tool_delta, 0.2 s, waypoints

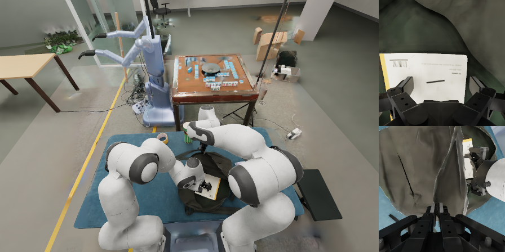R 63 913 551, -4 97 -24, -51 -22 -83, 5. L 49 1108 382, 17 98 -7, -92 18 36, 85. Camera 1134, -2 76 65, 100 3 0

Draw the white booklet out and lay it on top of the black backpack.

R500500500500500500496 L497500507501499499500
